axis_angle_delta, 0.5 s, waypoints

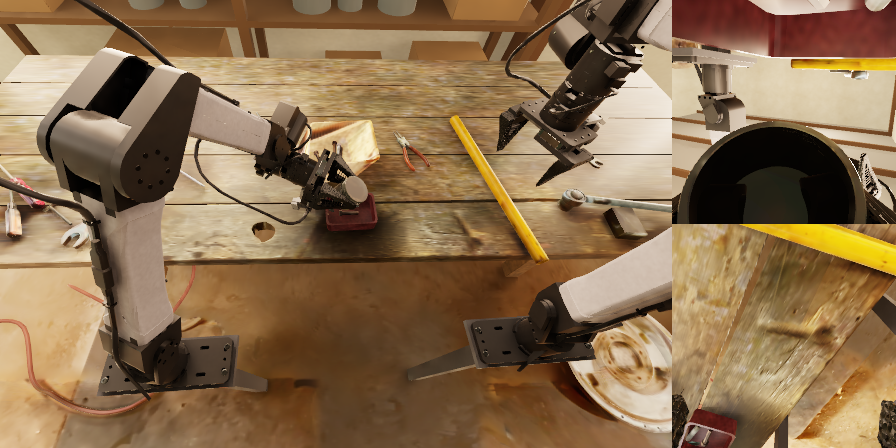R 270 -310 177, -4 7 -100, -92 -40 1, 93. L 276 -15 92, -37 -89 -25, 93 -38 -3, 54. Camera -70 56 560, 51 -6 -86, -7 -100 3

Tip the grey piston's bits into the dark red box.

right position: 0.0 0.0 0.0; gripper: 9.4
left position: 1.1 5.8 1.7; rotation: 0.91 -0.33 -0.24 17.2; gripper: 1.3
